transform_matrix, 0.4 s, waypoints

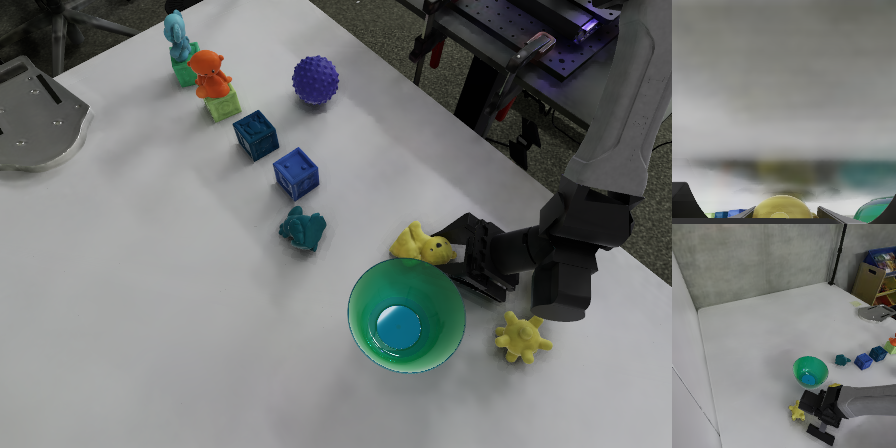R 481 162 21, 34 -50 -80, 83 56 1, 49. Camera 756 258 627, -29 -34 -89, -75 66 -1
matrix: -0.442 0.828 0.345 0.481 0.662 0.560 -0.498 0.162 -0.606 0.008 -0.796 0.021; gripper: 0.049

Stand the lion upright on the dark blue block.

gripper: 0.043
